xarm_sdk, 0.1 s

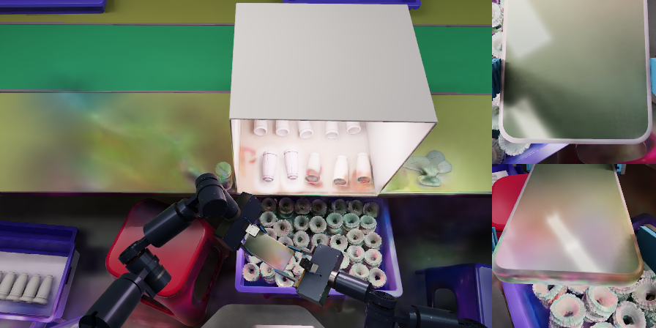R 325 -57 28, 42 79 -44, 88 -47 -1, 80. L 380 34 28, -27 -44 -86, -85 52 0, 80. Camera 74 48 1158, 46 2 -89, 2 -100 -1
right.set_servo_cartesian([324.5, -56.6, 27.8, -179.3, -63.7, 61.1])
right.set_gripper_position(743)
left.set_servo_cartesian([380.1, 34.2, 27.8, -179.8, -30.9, -121.6])
left.set_gripper_position(737)

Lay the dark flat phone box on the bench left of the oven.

right.set_servo_cartesian([325.1, -57.9, 29.7, -179.6, -64.1, 61.5])
right.set_gripper_position(360)
left.set_gripper_position(359)
